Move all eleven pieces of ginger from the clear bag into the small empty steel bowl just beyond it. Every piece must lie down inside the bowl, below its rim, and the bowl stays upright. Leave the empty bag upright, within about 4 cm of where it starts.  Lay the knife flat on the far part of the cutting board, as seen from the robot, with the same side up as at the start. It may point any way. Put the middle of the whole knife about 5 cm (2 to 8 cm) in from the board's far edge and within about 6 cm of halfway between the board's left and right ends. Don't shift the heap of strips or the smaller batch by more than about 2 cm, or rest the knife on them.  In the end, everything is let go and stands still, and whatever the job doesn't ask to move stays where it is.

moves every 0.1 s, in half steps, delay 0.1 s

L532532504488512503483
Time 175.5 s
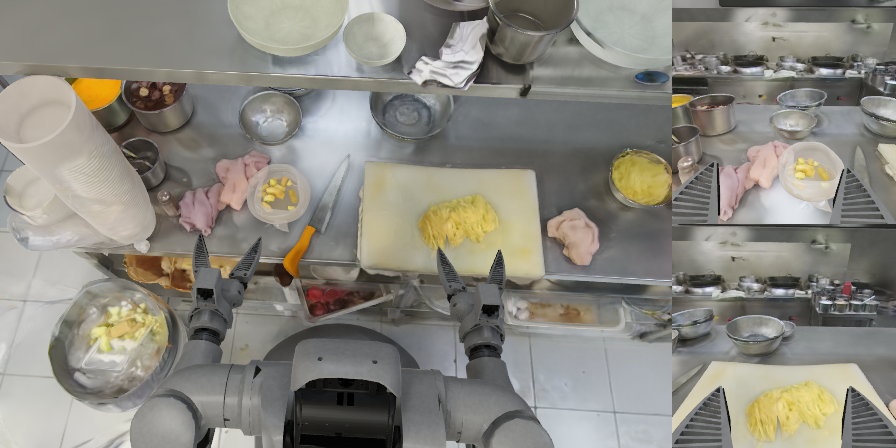C567 R576770345506536593600499494119e544721185 L445769354506535594600502493119e433720191

L564562506476522505483
L579568511472528508476
L581566515472528508486
L579566517475528510477
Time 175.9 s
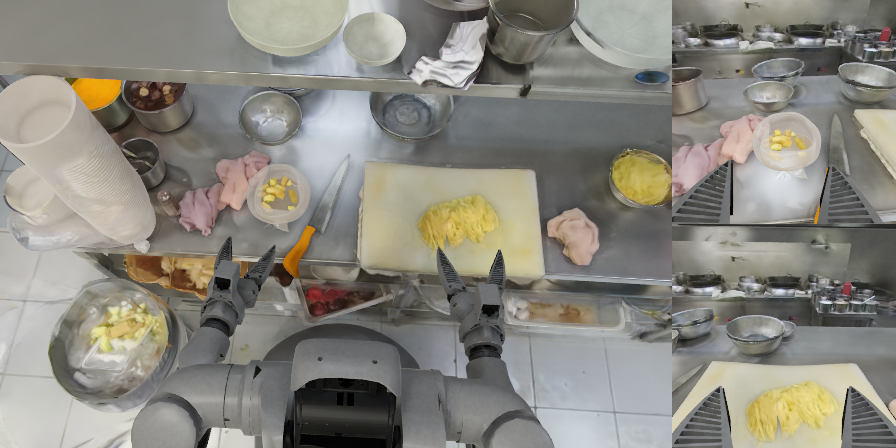C567 R576770345506536593600499494119e544721185 L457783353518551584598502478089e426731200

L577564519475530510485
L573564520474530508476
L573564522474528508485
L543534519486516505494
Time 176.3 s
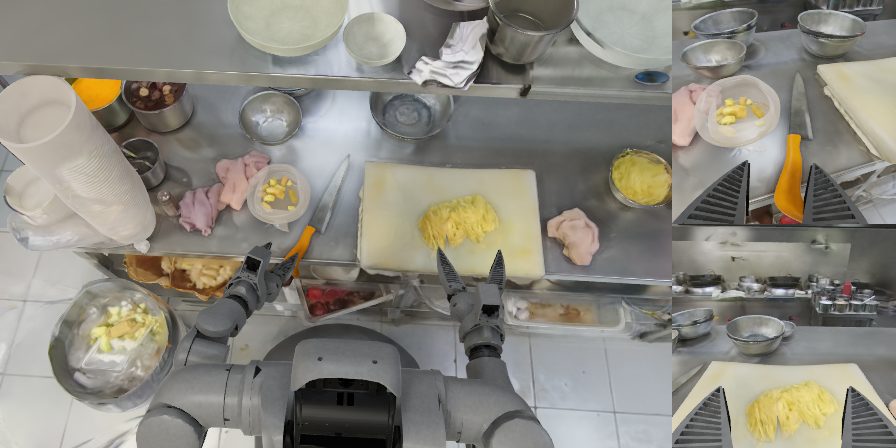C567 R576770345506536593600499494119e544721185 L474798355531568567591500458055e417750223

L509504517498504504500
L502498504
hold
hold
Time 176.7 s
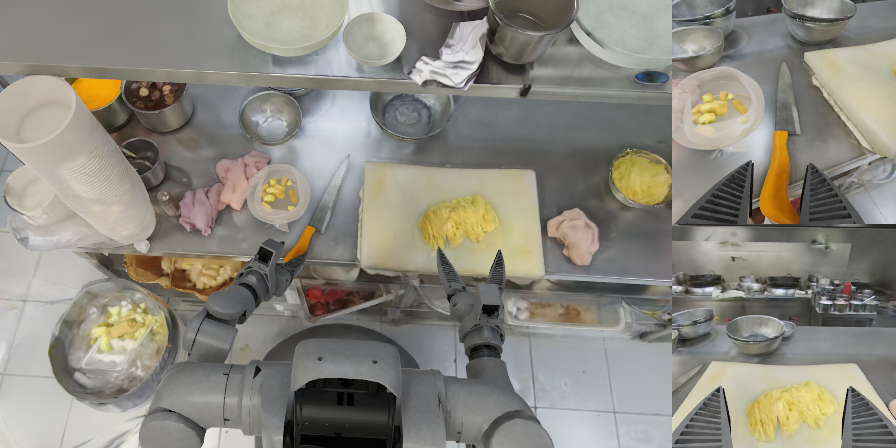C567 R576770345506536593600499494119e544721185 L477801356532571563589500454052e415756236

L498498502
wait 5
L507520522
L515540541500502500500
L517548553
L517546555502502500500
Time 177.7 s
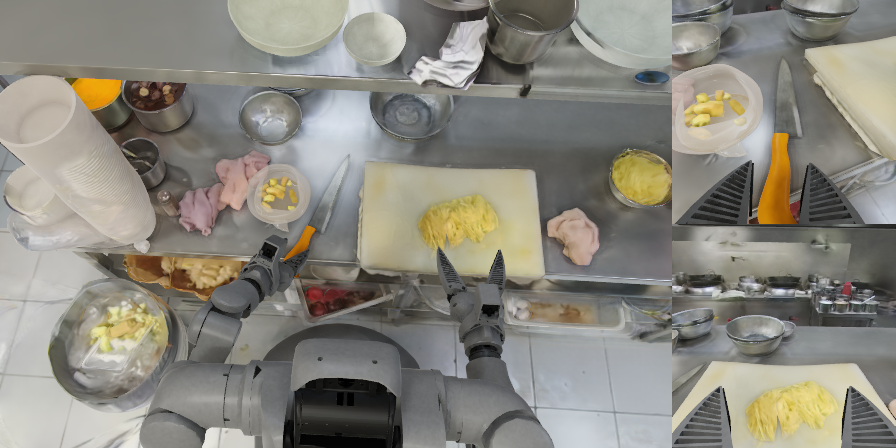C567 R576770345506536593600499494119e544721185 L479806361533571562589500454052e416757240

L519546553
L521546549
L516536539
L512526531
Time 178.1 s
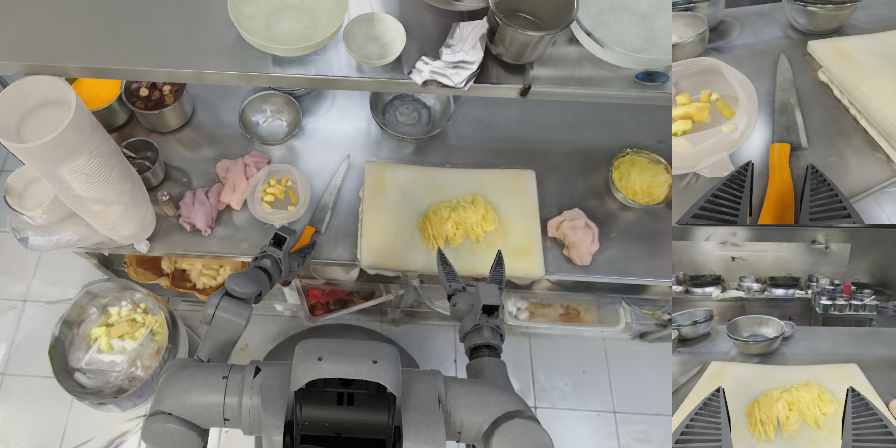C567 R576770345506536593600499494119e544721185 L483815370533571562588500453052e418760247

L507516520
L505510512
L504504506
L502502504
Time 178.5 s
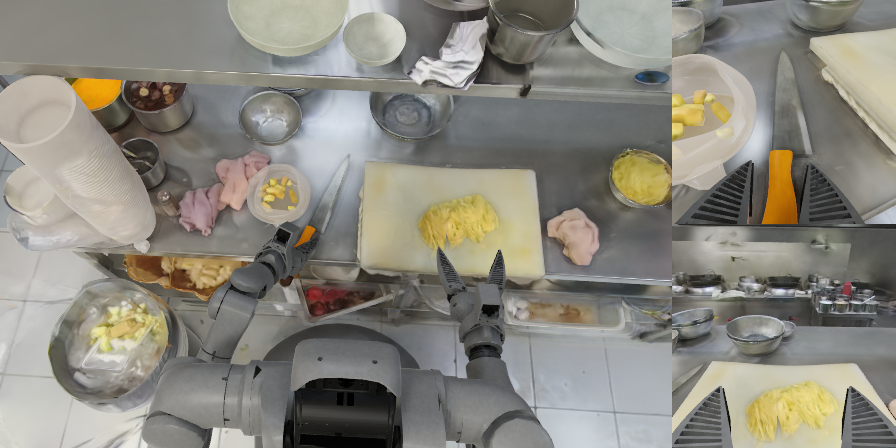C567 R576770345506536593600499494119e544721185 L485818374533571563588500453052e419762250

L500502502500500498460
L500502502500500498460
L502502500500500500467
L504502498500502500469
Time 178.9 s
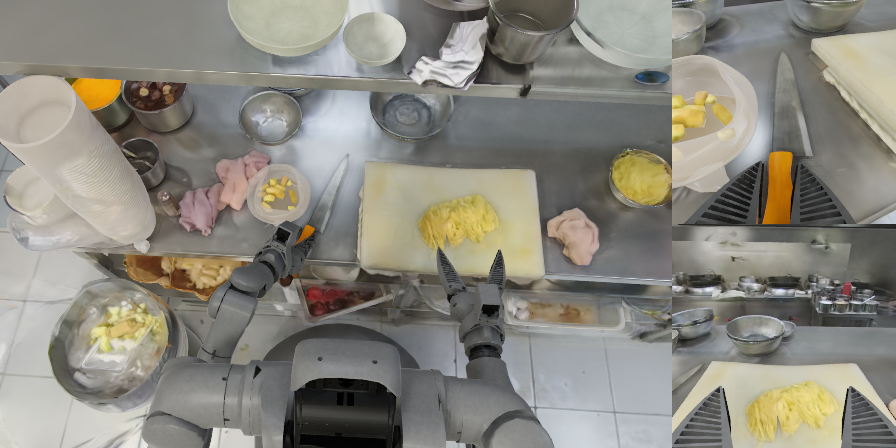C567 R576770345506536593600499494119e544721185 L484818374533570563588501453032e419762250

L502502498498502498469
L502502498498500498469
hold
hold
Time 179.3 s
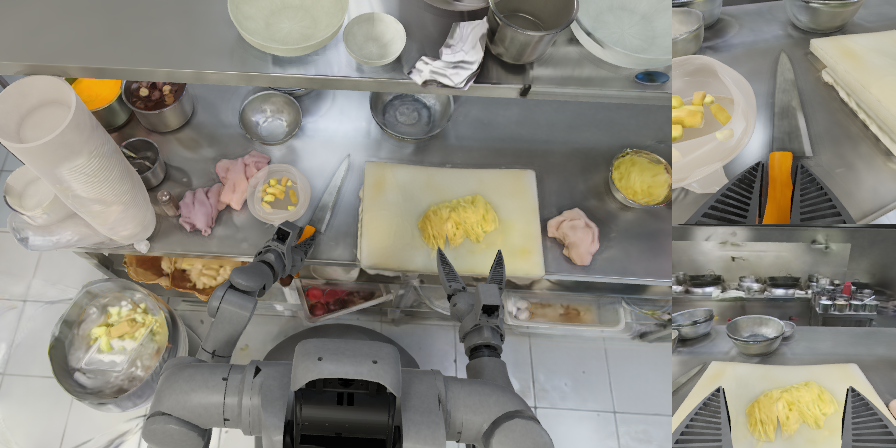C567 R576770345506536593600499494119e544721185 L485818374534570563588500453032e419762250

hold
hold
L500468498
L500436498
L508408502504508500490
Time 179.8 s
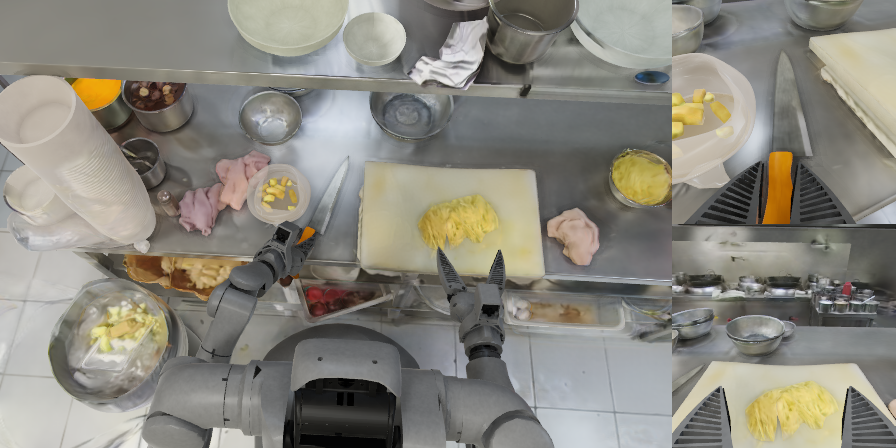C567 R576770345506536593600499494119e544721185 L484816373533572561588499453032e418762251

L516404499508516498490
L508436502504510500490
L534468506500526502490e407448586
L561478510498544504490e388424627
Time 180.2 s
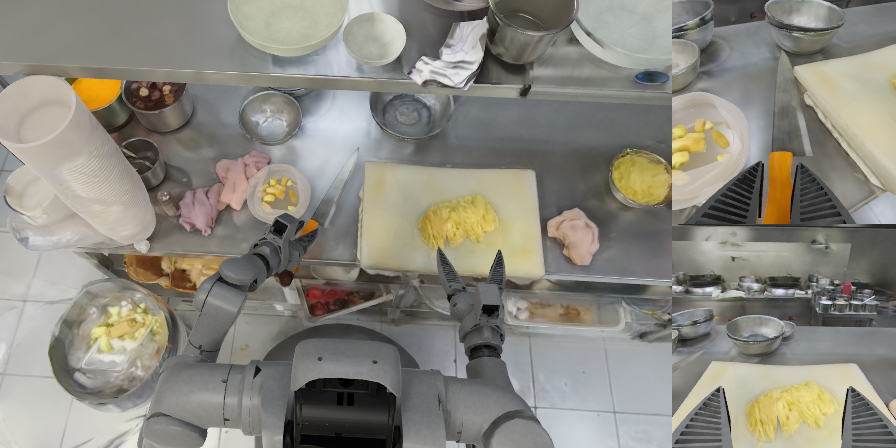C567 R576770345506536593600499494119e544721185 L488803371540570559584498445032e413759259

L581480539502558506490e398408673
L585482571508556507490e437404684
L586480589508548503490
L590472599508544502490
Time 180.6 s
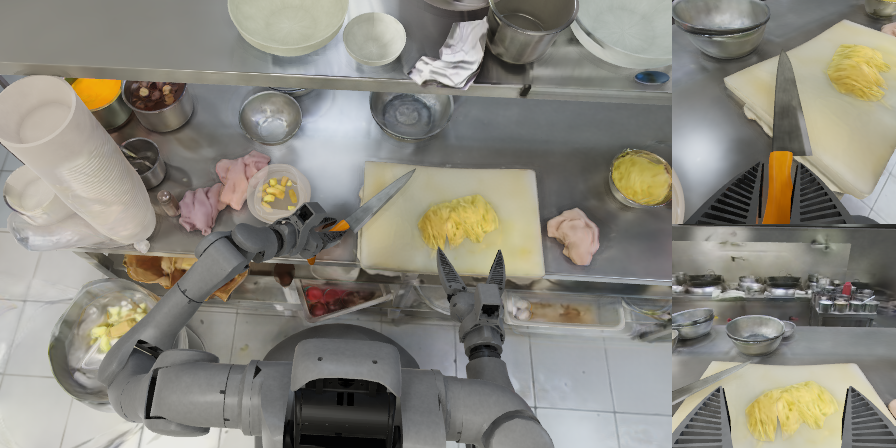C567 R576770345506536593600499494119e544721185 L508804373559572538557496418032e400745287

L591468609510538499490
L597464610512536497490
L605464606510536497490
L610464601508536498490
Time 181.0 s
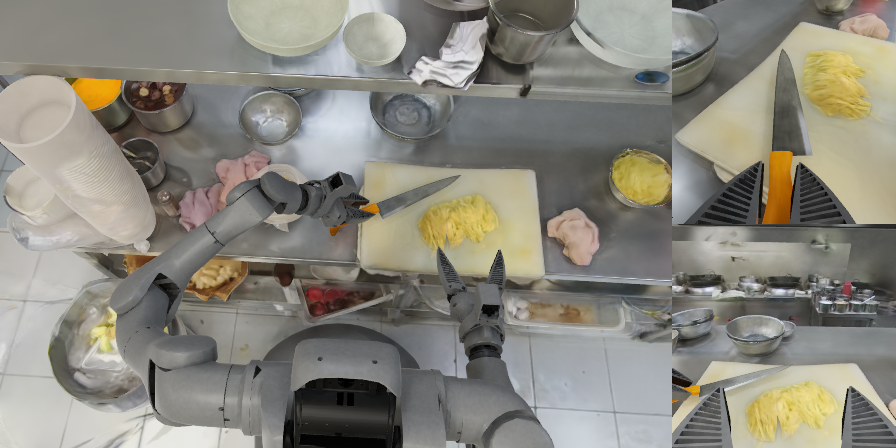C567 R576770345506536593600499494119e544721185 L527805387567572519531497405032e409733316

L614462599508534498490
L614464593508532496490
L576468561508520496490
L565484548506518498490
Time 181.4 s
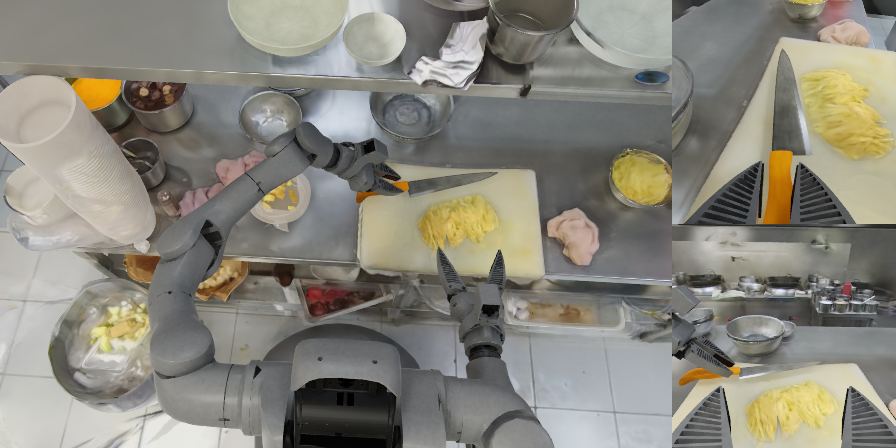C567 R576770345506536593600499494119e544721185 L546802402570571505510498400032e432721336

L569510544502522502490
L556516535504516502490
L537522516504510502490e609462507
L520520503
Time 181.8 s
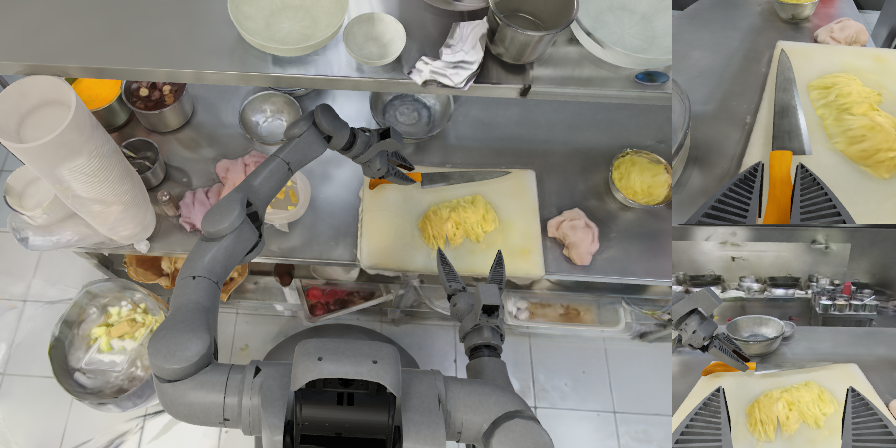C567 R576770345506536593600499494119e544721185 L555806409570572499500499400032e453713342

L512516497
L508506500
L506498500
L504496500502502500516
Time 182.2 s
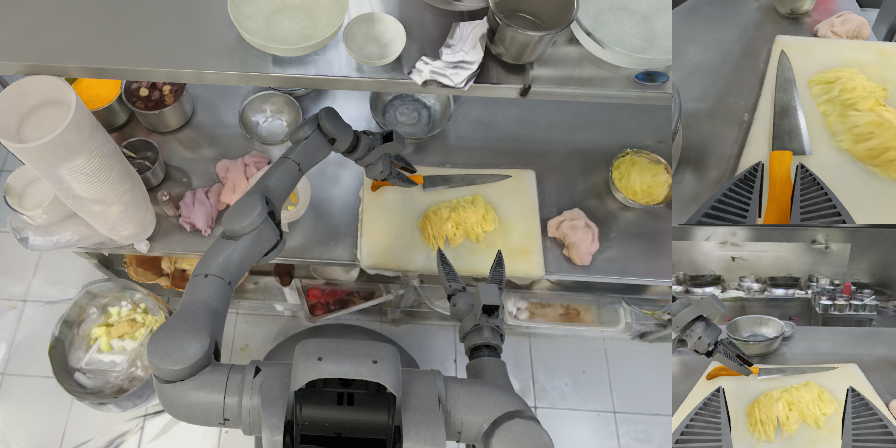C567 R576770345506536593600499494119e544721185 L556810409570572499500499400032e462710341

L504496500502502500516
L502498500502502500515
hold
hold
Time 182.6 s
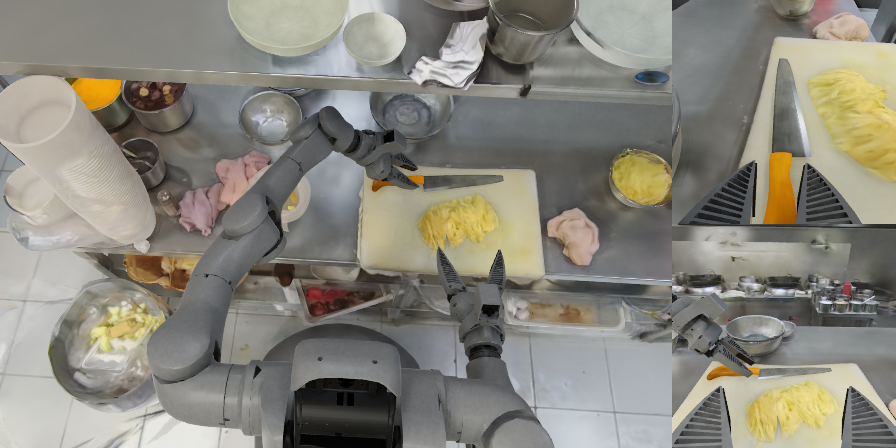C567 R576770345506536593600499494119e544721185 L557809409570572499499499400045e461710341

hold
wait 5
L478476501
L454452501
L410456500503502512500
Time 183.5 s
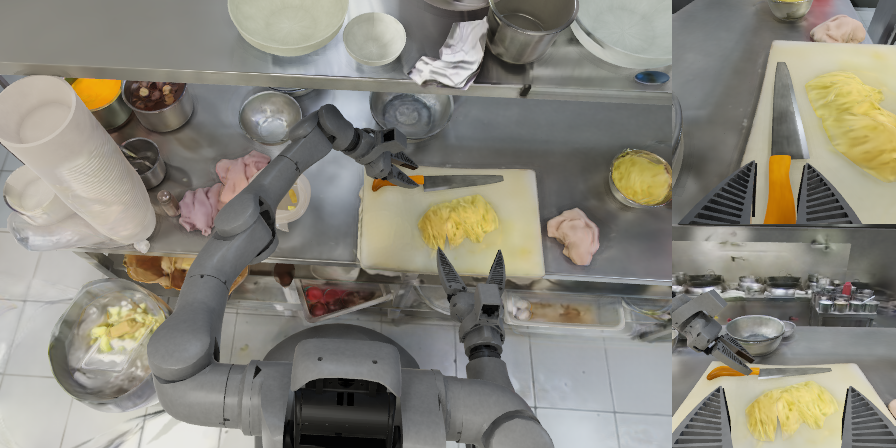C567 R576770345506536593600499494119e544721185 L555805409570572499498501400046e455711342

L385468495507506522500
L369482494512508533478
L362488497514510539478
L362486497515512541490
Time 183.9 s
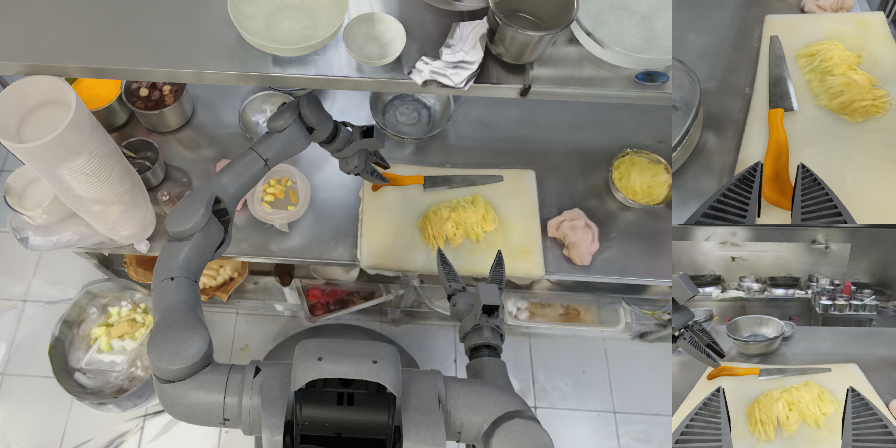C567 R576770345506536593600499494119e544721185 L533801407556583500491505401027e435710341

L362484499516512539500
L364482498516512539500
L364484496516512539500e450430495
L366482496516512539500e455424493
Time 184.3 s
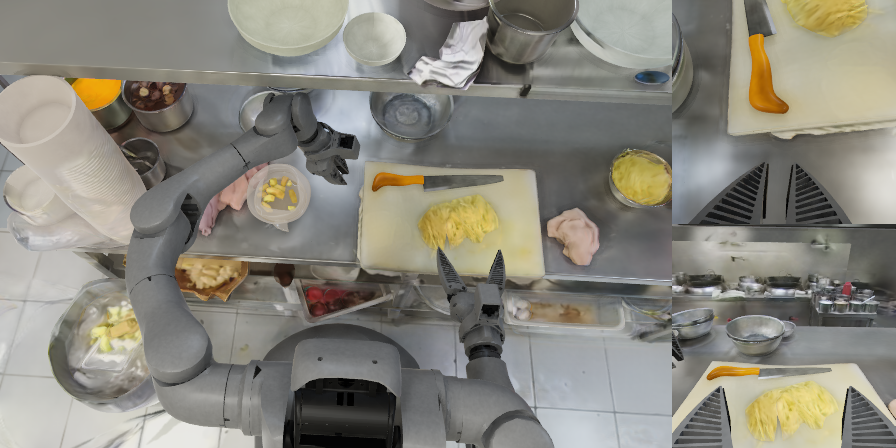C567 R576770345506536593600499494119e544721185 L506801404530595505479512403022e424701340

L366470504518510539500
L368478502514512539500
L372488496510512537500
L398518498496510532500
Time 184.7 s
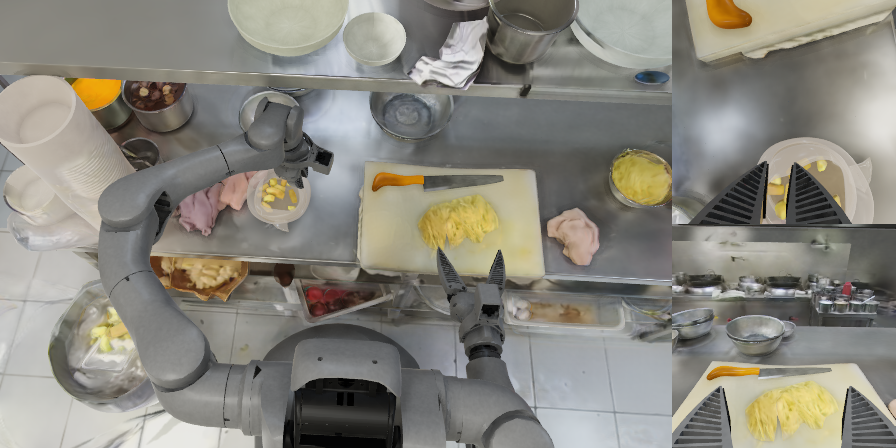C567 R576770345506536593600499494119e544721185 L478799403503599513466513407022e418690339

L424546497480508529500e560476526
L464532502485506517500e554480523
L499494514
L506492506
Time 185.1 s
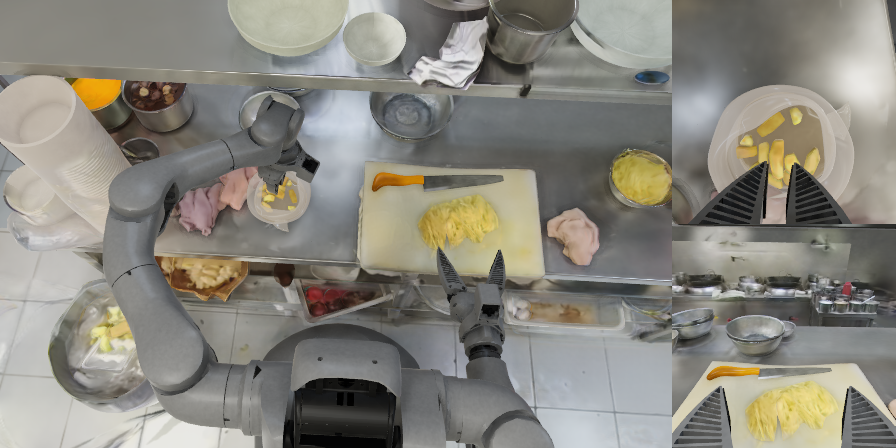C567 R576770345506536593600499494119e544721185 L465806402487599505460500408022e423687342

hold
hold
hold
hold
hold
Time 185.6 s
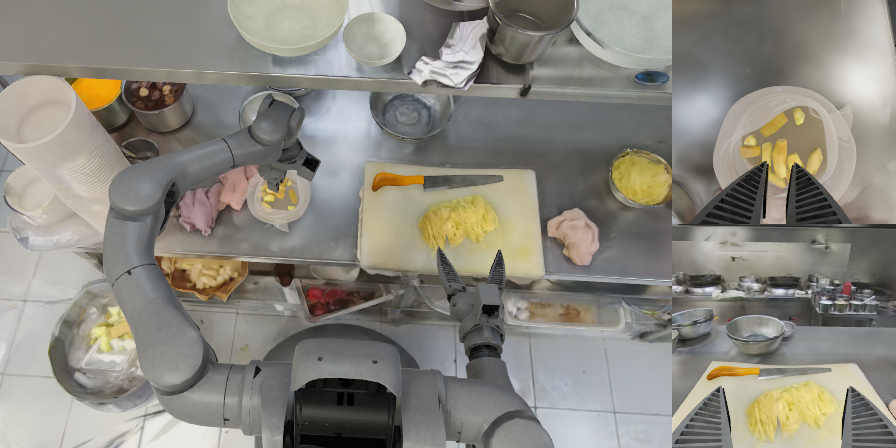C567 R576770345506536593600499494119e544721185 L465805402487599505460500409022e423686342

hold
L496518504500500500506
L495536508500498500506
L494544502
L496542498e520498507
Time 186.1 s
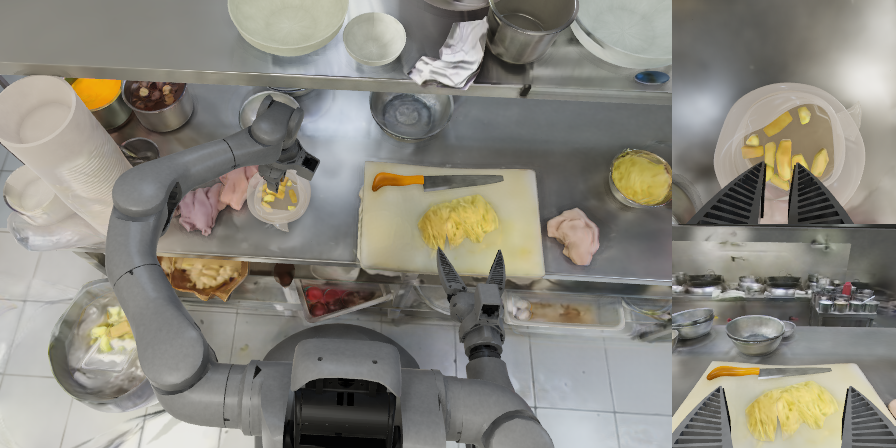C567 R576770345506536593600499494119e544721185 L465809404487599506461500408027e424688342

L496534498e520488507
L501514510
L500510506
L500512500
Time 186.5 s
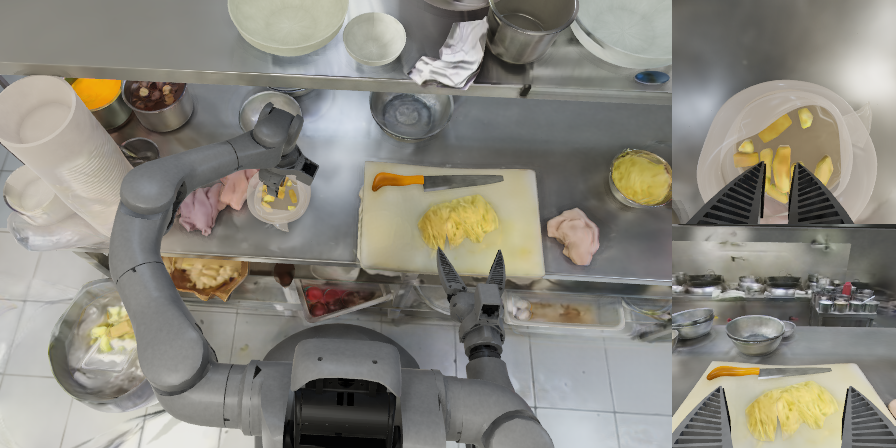C567 R576770345506536593600499494119e544721185 L464815404487599506461500408027e428688343

L500508498e510488503
L500506496e508486503
L502494508502502500495
L500498502500502500495
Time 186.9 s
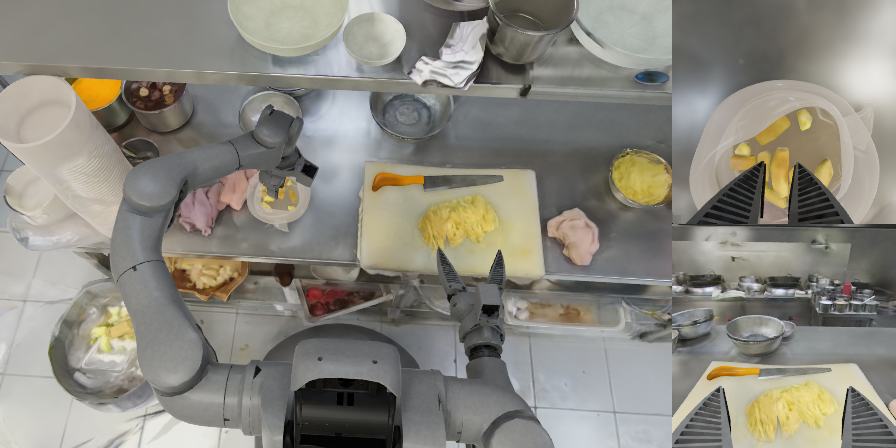C567 R576770345506536593600499494119e544721185 L464816404487599505461500408027e429687343

L500500500500500500494
L500500500500500500494
L500500498500500500494
L500500498500500500494
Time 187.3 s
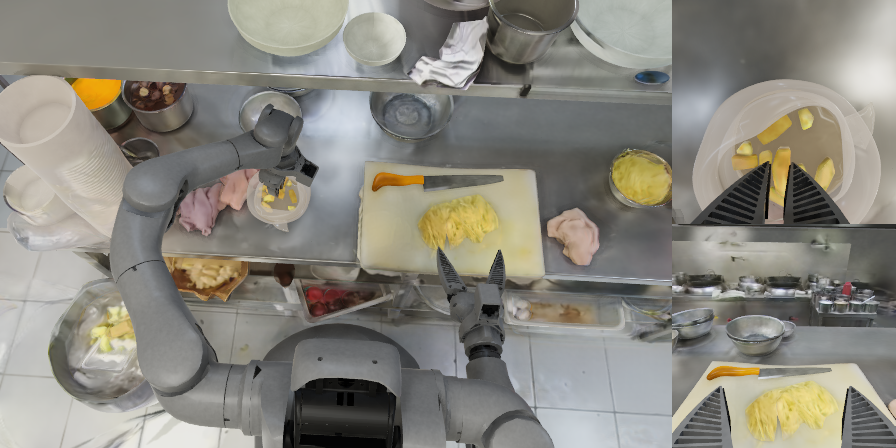C567 R576770345506536593600499494119e544721185 L464816404487599505460500408016e429687343

L500500498500500500494
L500500500500500500495
L500502500500500500495
L500502500500500500495
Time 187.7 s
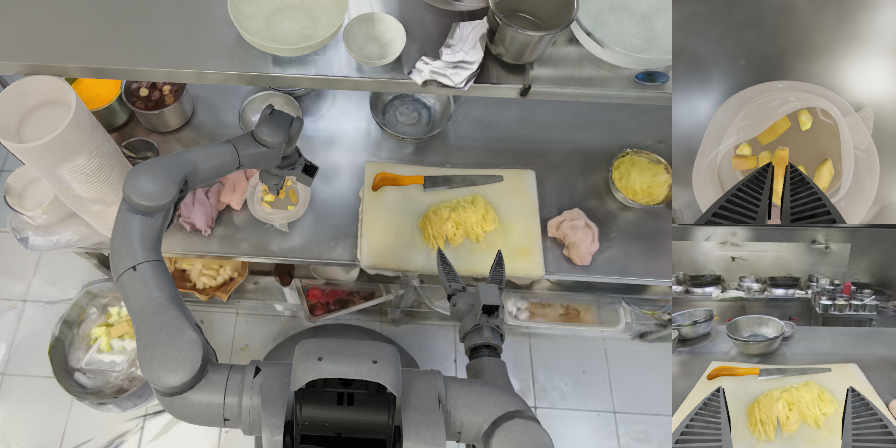C567 R576770345506536593600499494119e544721185 L464816404487599505460500408011e429686343

L498500500500500500495
L498500500500500500495
L500500500500500500507
L500502500500500500495
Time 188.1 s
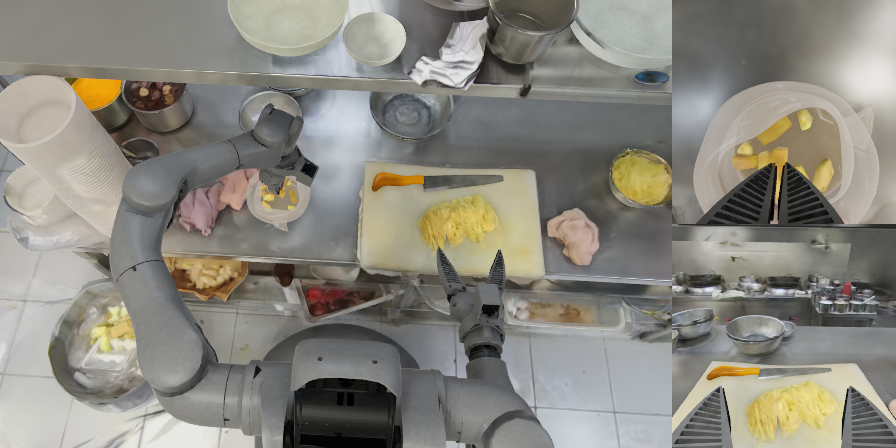C567 R576770345506536593600499494119e544721185 L464816404487599506460500408005e429686343

hold
hold
L500502498500500500524
L500502498500500500524
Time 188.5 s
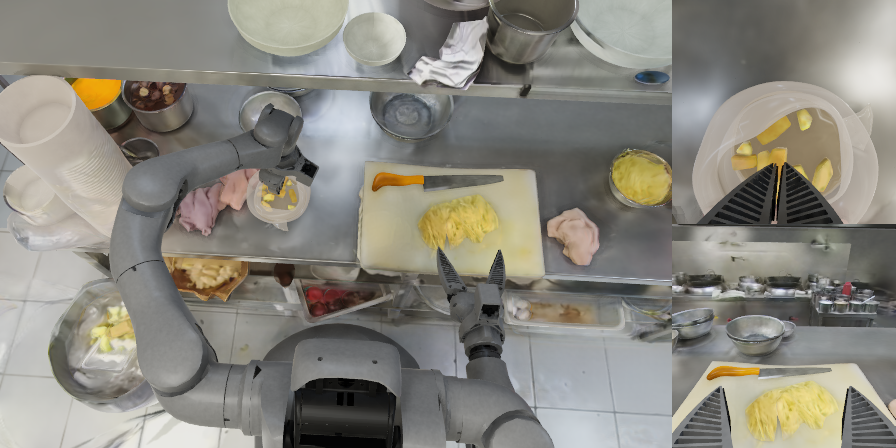C567 R576770345506536593600499494119e544721185 L464816404487599506460500408005e429686343

L500502500500500500519
hold
hold
hold
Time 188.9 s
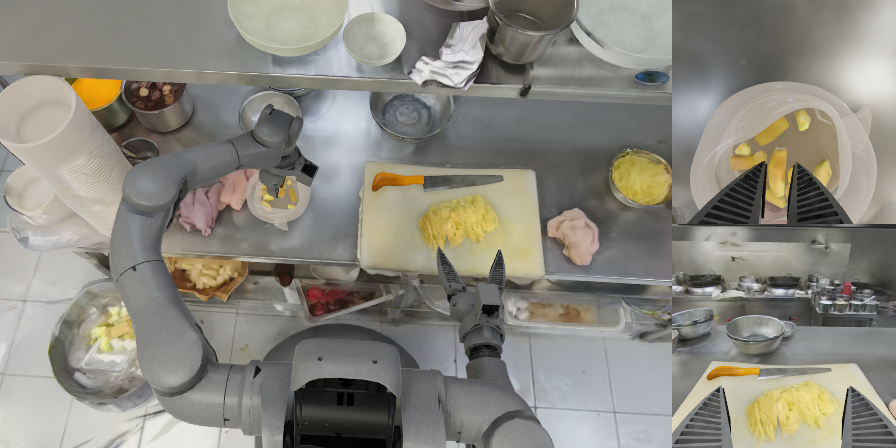C567 R576770345506536593600499494119e544721185 L464816404487599506460500408025e429686343

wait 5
L510502501496502494500
L518502501493504488500
L510504499496502492500
L500508498
L500506498e510484503
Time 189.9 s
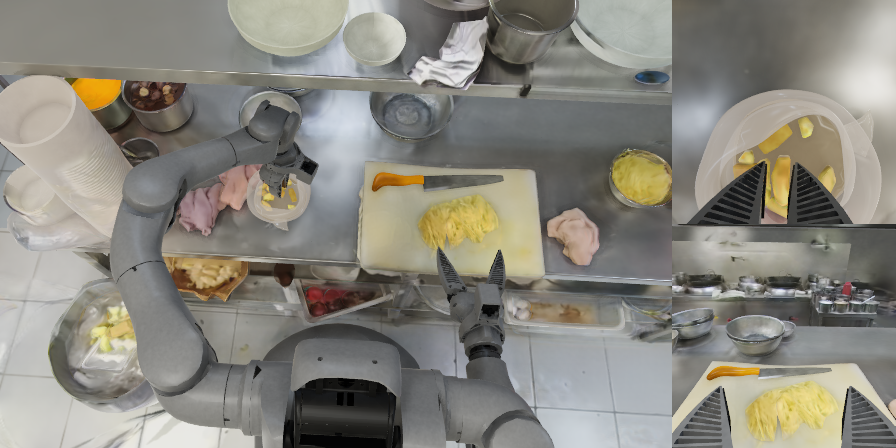C567 R576770345506536593600499494119e544721185 L466816404492600503459499409025e429687343

Le512480503
L502496504502502500495
L502498502502500500495
L500498500500500500495
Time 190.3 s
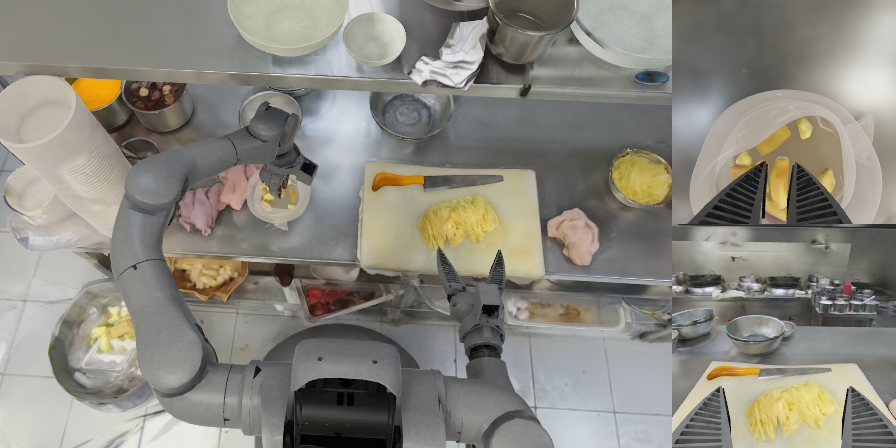C567 R576770345506536593600499494119e544721185 L466817404492600503459500409022e430685344

L498498502500500500495
L500498502500500500495
L500500500500500500495
L500500500500500500495
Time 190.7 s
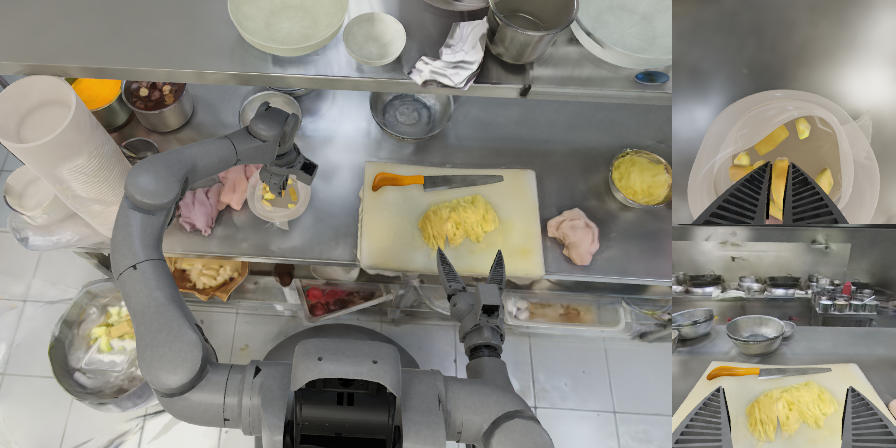C567 R576770345506536593600499494119e544721185 L466817404492600503459500409015e430685344

L500500500500500500495
L500500500500500500495
L500500500500500500509
hold
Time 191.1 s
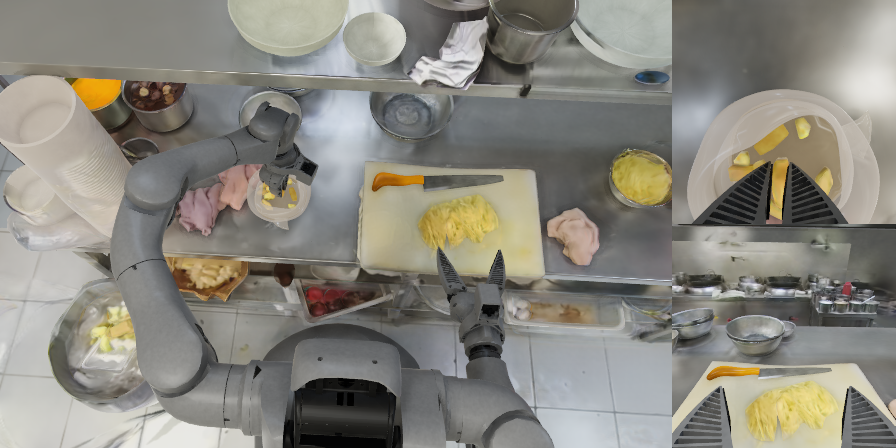C567 R576770345506536593600499494119e544721185 L466817404492600503459500409014e430685344

hold
hold
L504450500516500499500
L506398500532500498500
L498376532544500495500
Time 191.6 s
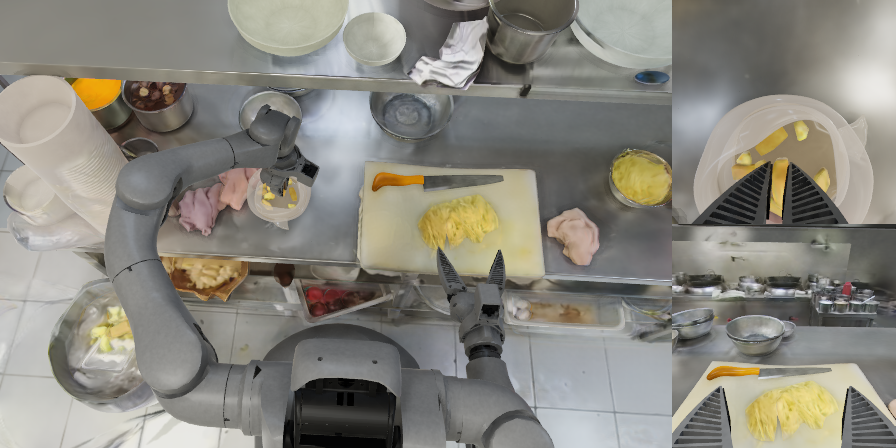C567 R576770345506536593600499494119e544721185 L467812403493599509459506409015e426682342

L494382561550500495500
L486432599544502493500
L482476627536502492500
L476502638532502492500
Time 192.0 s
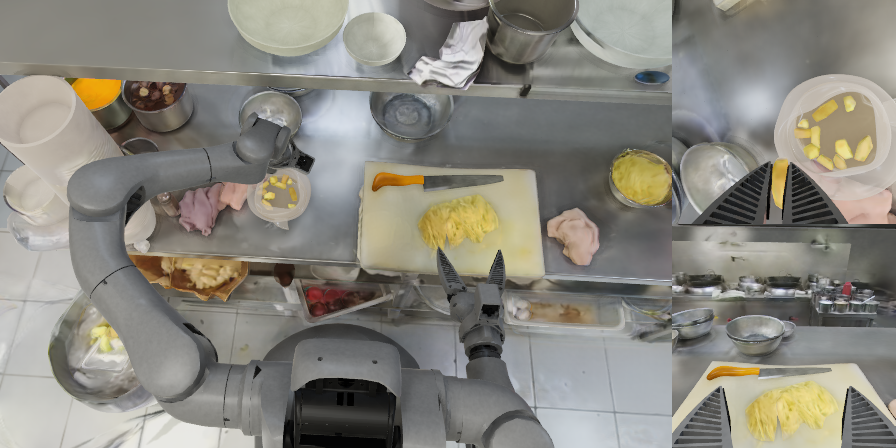C567 R576770345506536593600499494119e544721185 L467794418498592540459535416015e414675336

L478508634532502492500e492556502
L483530621524502493500e511566511
L482562603516502495500
L495584584506502500500
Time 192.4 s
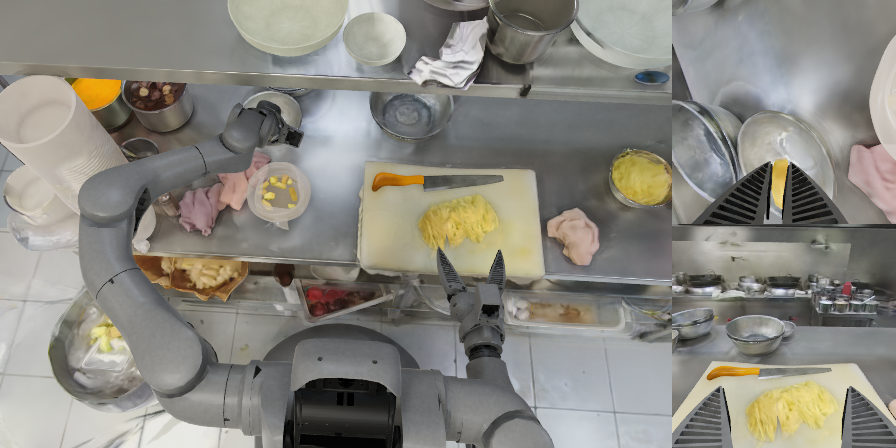C567 R576770345506536593600499494119e544721185 L463795446504582558461554426015e416684338

L504596568
L511584549
L512572533
L509544517
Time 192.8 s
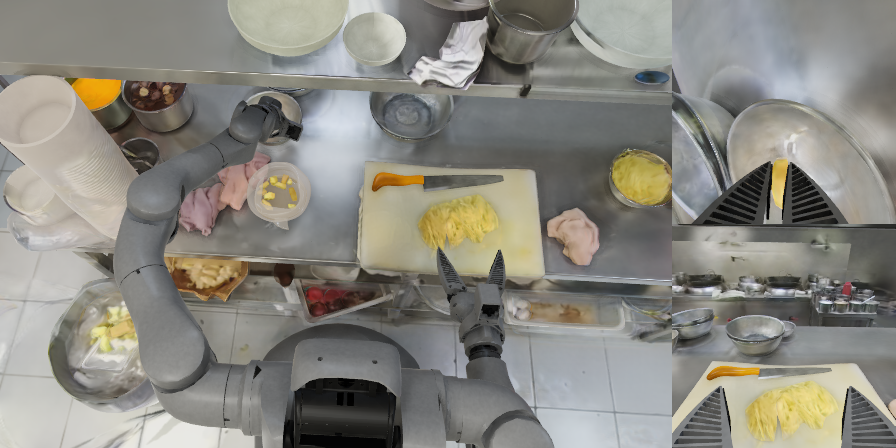C567 R576770345506536593600499494119e544721185 L462810460503580559460556427015e428695343

L508524503
L506508500498500498514
L504504500498500498512
L502504498498500500507
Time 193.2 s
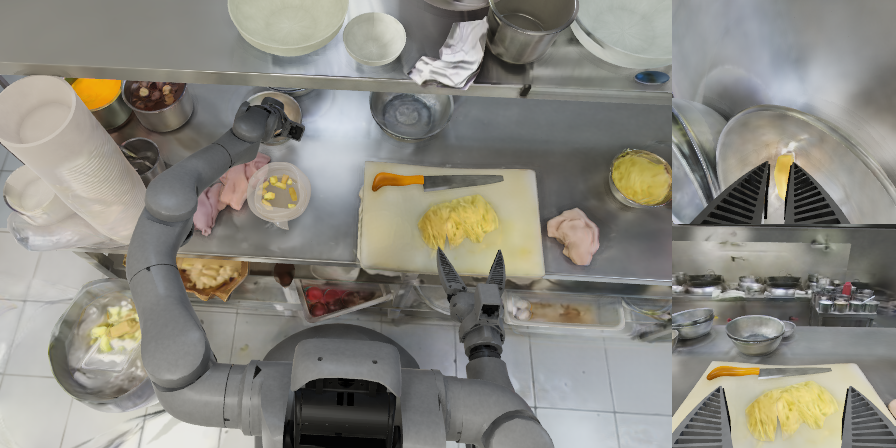C567 R576770345506536593600499494119e544721185 L463814462504581559460555427022e434698344

L502504496
L502504498
hold
Le494506498
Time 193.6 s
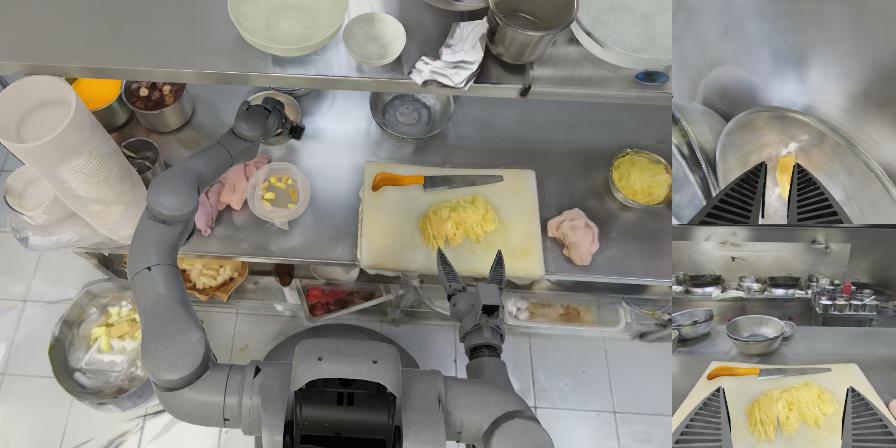C567 R576770345506536593600499494119e544721185 L464814462504581558460555426025e434699344

Le492506498
L494506496
hold
hold
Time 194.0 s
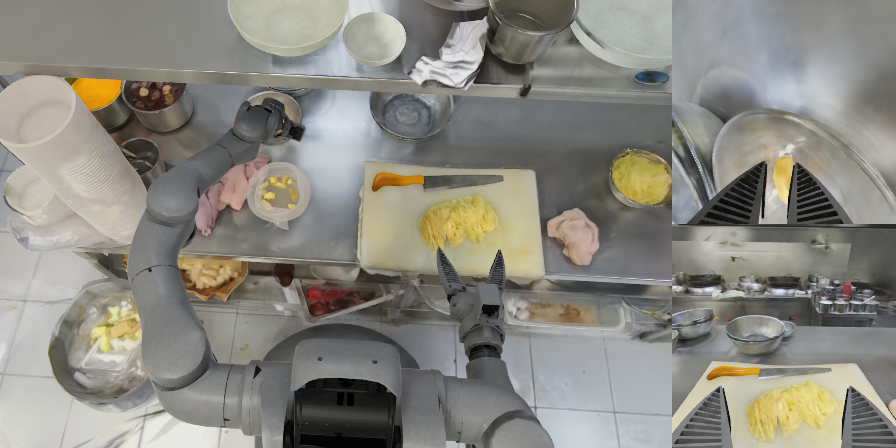C567 R576770345506536593600499494119e544721185 L464815461504582558461554426025e434699344

L502496502
hold
hold
hold
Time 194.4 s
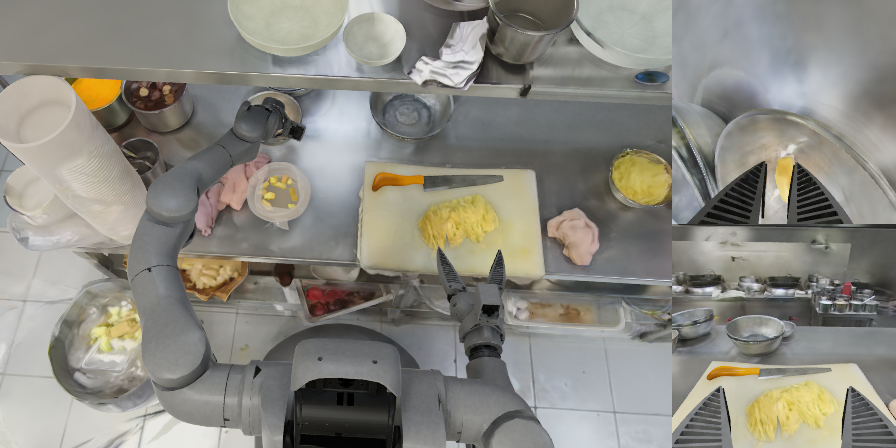C567 R576770345506536593600499494119e544721185 L464814462504581558460555426025e433699343

hold
L496458470
L494418440
L493404422498512504500
L496416410494522506500
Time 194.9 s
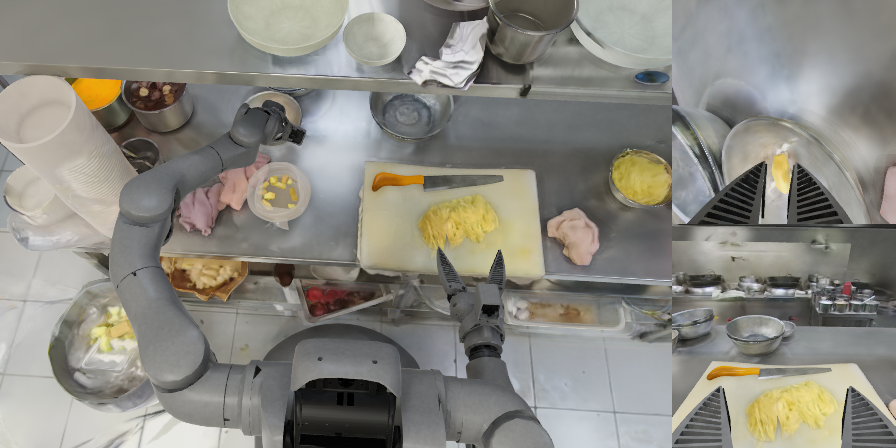C567 R576770345506536593600499494119e544721185 L465806452505582557458553426025e423693341

L508446399489536511500
L518470395485546513500
L523482390481552515500e452474467
L523482390481552515500e460482470
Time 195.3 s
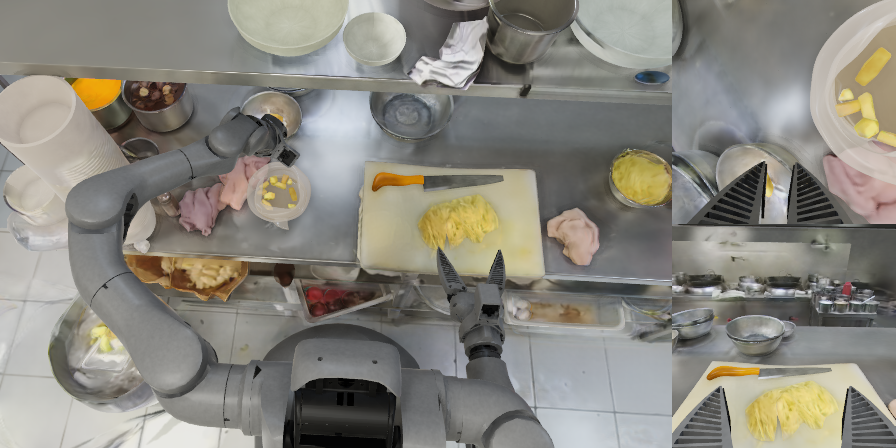C567 R576770345506536593600499494119e544721185 L467798431511588546435542436025e409682334

L521502386477550513500
L521508390473548514500
L517528417461536510500
L516550437450524507500
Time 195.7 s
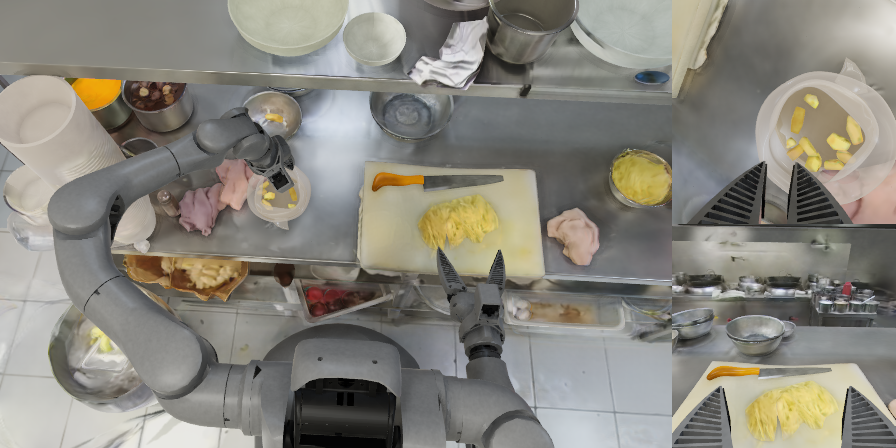C567 R576770345506536593600499494119e544721185 L471800408514596524413524456025e406679332

L512534469470514504500
L513512489490506503500
L508502496
L506500498
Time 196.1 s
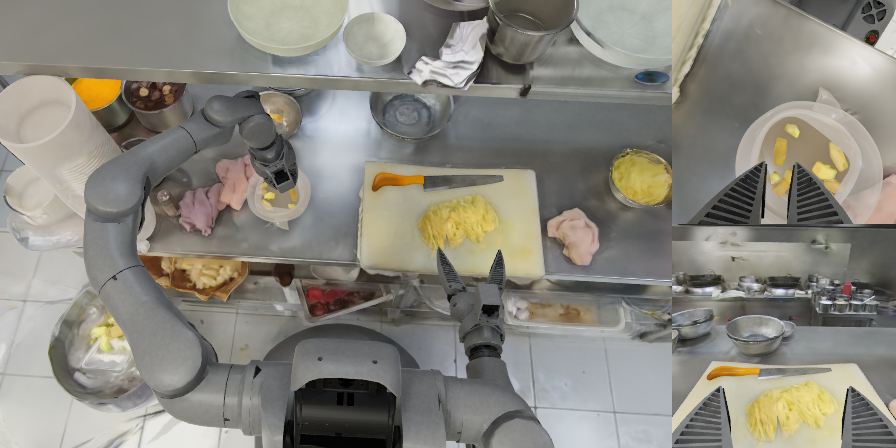C567 R576770345506536593600499494119e544721185 L472805403512599506409513460025e417681339

hold
hold
hold
hold
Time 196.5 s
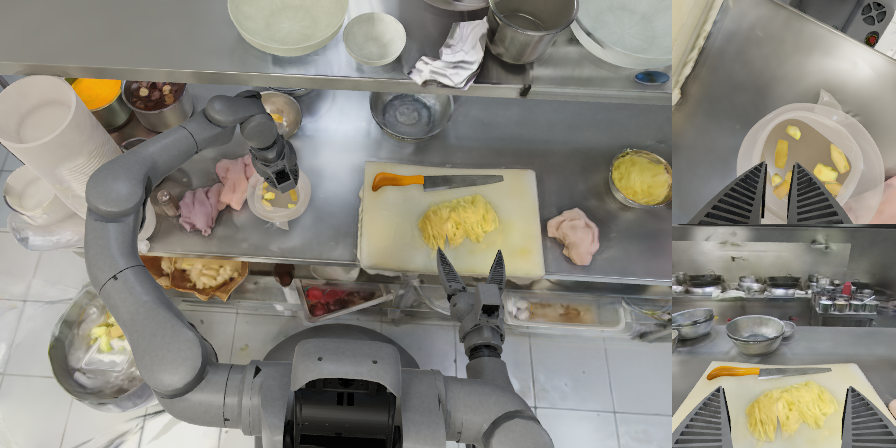C567 R576770345506536593600499494119e544721185 L473805402512599505409513460025e417681339

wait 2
L502526502
L506550502
L506560500
L506556502
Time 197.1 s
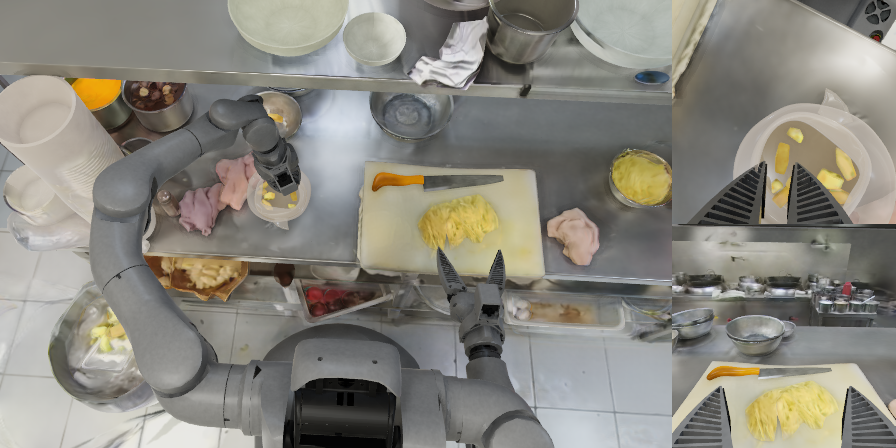C567 R576770345506536593600499494119e544721185 L474811403513599505410514459025e419684340

L504544502
L502536500
L502522498
L500514498
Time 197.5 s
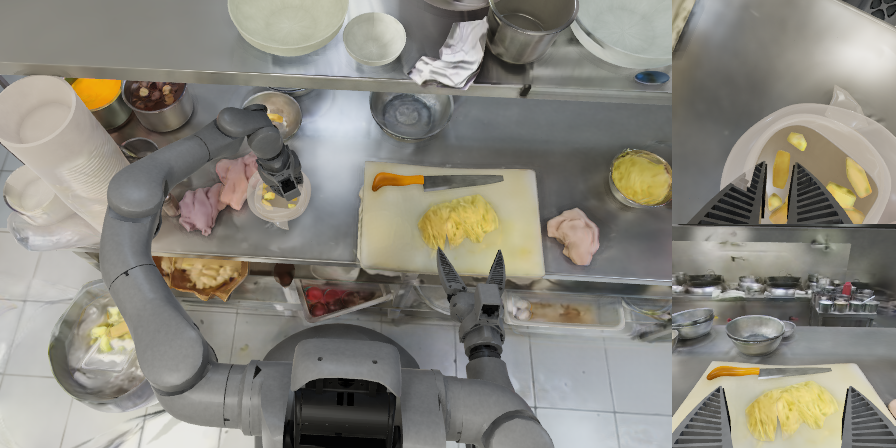C567 R576770345506536593600499494119e544721185 L475818403513599505410514459025e423688341

L500508500
L498504500
L498502500502502500495
L498502500502502500495
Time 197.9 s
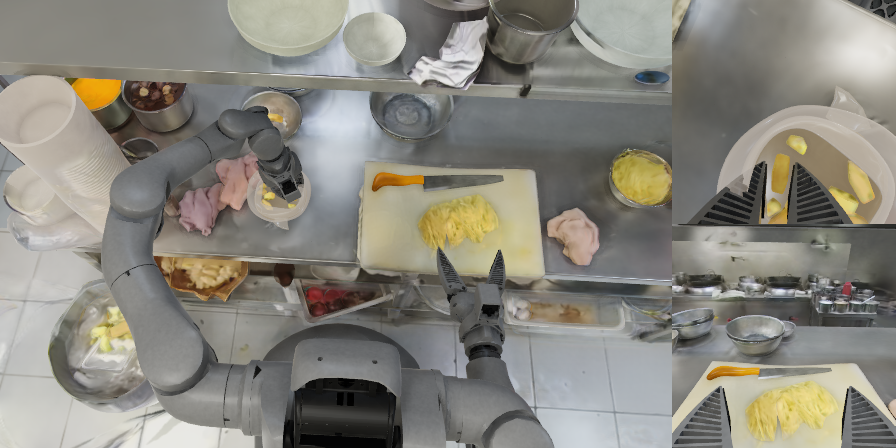C567 R576770345506536593600499494119e544721185 L475819403513599505410514459024e423689342

L498502500500502500494
L498500502500500500494
L500500500500500500494
L500500500500500500494
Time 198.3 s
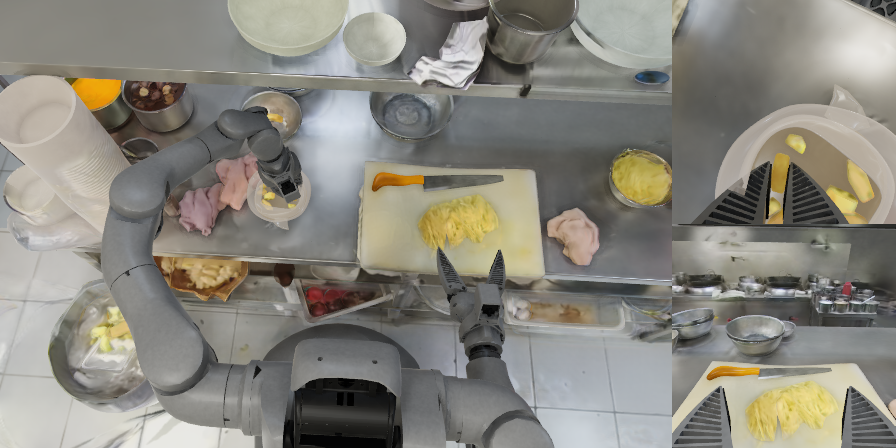C567 R576770345506536593600499494119e544721185 L475820403513599505410514460016e423689342

L500500500500500500495
L500500500500500500495
L498500500500500500507
hold
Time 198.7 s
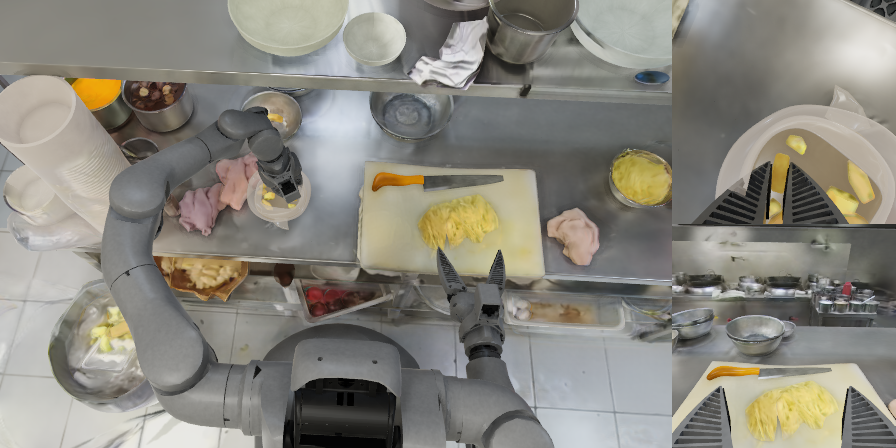C567 R576770345506536593600499494119e544721185 L475820403513599505410514460015e423689341

hold
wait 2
L496456498506500500500
L492412497512500499500
L485378515532502498500
